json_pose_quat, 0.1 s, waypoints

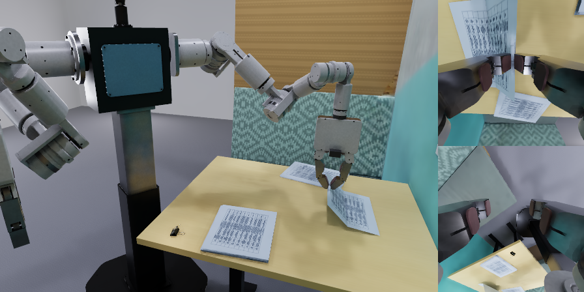R 355 -436 200, 0 2 -100, -100 3 0, 101. L 530 584 95, 0 1 -100, -80 -59 0, 16. Base. Head 16 52. Camera 1199 -403 672, -77 53 -34, 57 82 0
{"right": {"position": [0.355, -0.436, 0.200], "rotation": [0.009, -0.697, 0.717, 0.006], "gripper": 0.101}, "left": {"position": [0.530, 0.584, 0.095], "rotation": [0.001, -0.893, 0.451, 0.003], "gripper": 0.016}, "base": [0.000, 0.000, 0.000], "head": [0.288, 0.900]}

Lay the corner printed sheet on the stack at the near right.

{"right": {"position": [0.356, -0.436, 0.200], "rotation": [0.008, -0.697, 0.717, 0.007]}, "left": {"position": [0.537, 0.476, 0.095], "rotation": [0.002, -0.885, 0.465, 0.004], "gripper": 0.015}, "head": [0.286, 0.898]}
